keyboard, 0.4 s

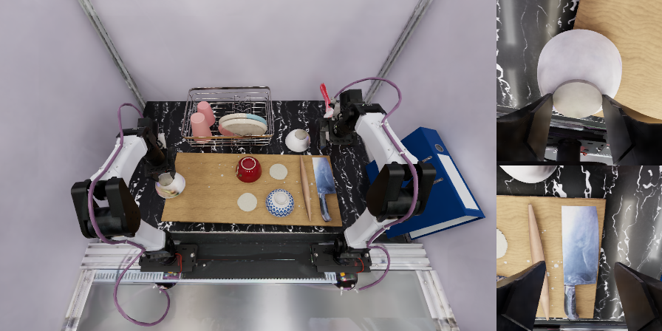R 310 693 495, -1 92 40, 100 0 1, 77. L -328 742 392, -7 98 16, 97 3 23, 55. Camera 854, -1 86 51, 100 1 0

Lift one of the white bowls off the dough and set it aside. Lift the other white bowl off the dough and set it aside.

L> a43 w12 x14
